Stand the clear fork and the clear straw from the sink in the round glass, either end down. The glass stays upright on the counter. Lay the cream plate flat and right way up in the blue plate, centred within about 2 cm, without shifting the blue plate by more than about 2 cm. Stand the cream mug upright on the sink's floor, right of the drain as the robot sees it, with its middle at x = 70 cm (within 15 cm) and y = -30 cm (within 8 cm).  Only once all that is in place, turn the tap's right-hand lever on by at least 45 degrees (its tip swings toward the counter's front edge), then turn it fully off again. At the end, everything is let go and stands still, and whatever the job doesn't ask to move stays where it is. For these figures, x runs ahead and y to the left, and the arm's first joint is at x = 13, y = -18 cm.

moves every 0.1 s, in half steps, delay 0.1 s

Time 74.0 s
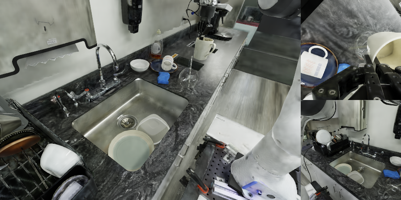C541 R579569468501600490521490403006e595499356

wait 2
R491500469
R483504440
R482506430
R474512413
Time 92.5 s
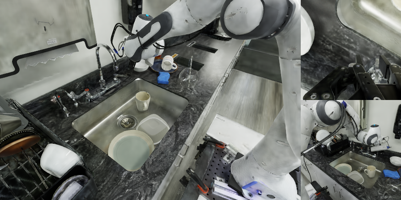C541 R477617445474593526486523404033e564510348

R488498541505470490500
R487498537505474490500
R489498535505476490500
R489498531503478492500
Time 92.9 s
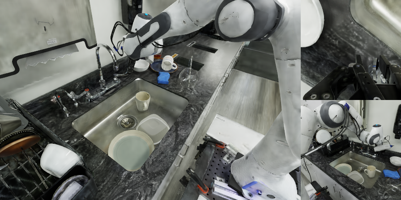C541 R476617450474593526498526404033e564513351

R489498529503480492500
R489498529503480492500
R489498529503482492500
R487498527503482492500
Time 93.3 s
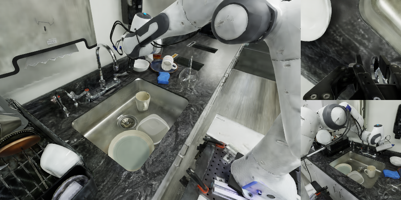C541 R474617452474593526505528404033e563515353

R487498527503482494500
R485498529503484494500
R487498529501484494500
R487498529501486494500
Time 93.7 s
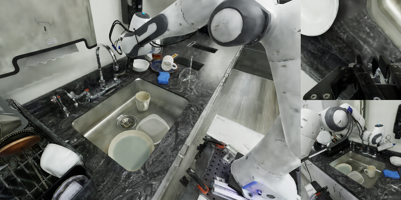C541 R473617454474593526511529405033e562517355

R485496529503486494500
R490496525503488494500
R488498525501488494500
R488498525501488494500
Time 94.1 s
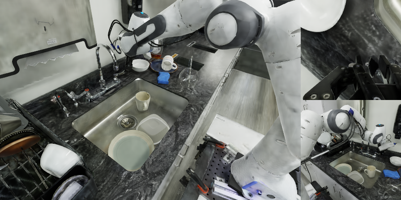C541 R471617457474593526514530406033e561519356

R492496523501488494500
R494496520500490496500
R496496518502492496500
R496496518502494498500
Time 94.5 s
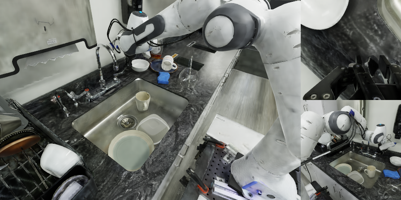C541 R470617457475594525517530406033e561521357

R496496518502494498500
R496496518502494498500
R496496518
R496496518
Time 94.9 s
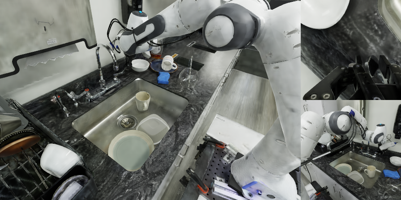C541 R470617457475594525518529406033e561521357

R496496518
R496496518
R510482505502496498511
R523468492502496498511
R534432479502496498509
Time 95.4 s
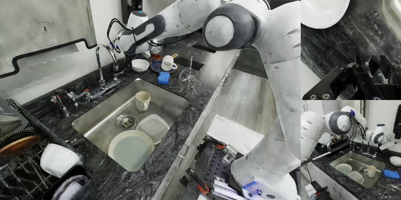C541 R470617458475594525518530406040e561520357

R545398464
R568386440500496498525
R588386416498498496525
R606400395496498496523
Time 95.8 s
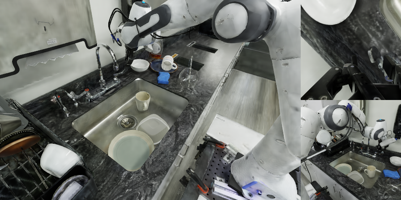C541 R473605456473593527518532407051e566513354

R589434408497498494514
R593442402497498494506
R573466426497498494500
R557482445497498494500
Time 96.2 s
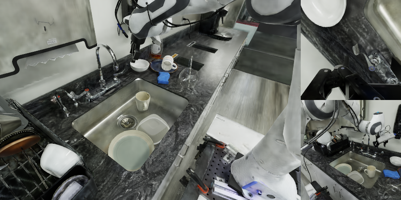C541 R482593446473593526519531407070e575501345

R542492464
R530500475
R524500480
R522498484
